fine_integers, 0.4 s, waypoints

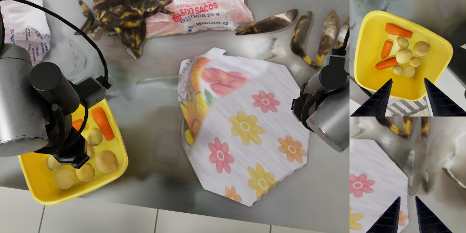R 440 -301 73, 29 -16 -94, -7 -99 14, 30. L 294 193 150, 0 -1 -100, -59 -81 1, 63. Camera 207 -21 838, 24 3 -97, 13 -99 0
44025,-30096,7260,29556,-684,4450,3021,29410,19256,15021,29803,-9689,43,6251

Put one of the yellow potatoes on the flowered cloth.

38468,-30007,13156,30518,4817,7019,4255,27693,20563,12948,30515,-7707,-605,6236
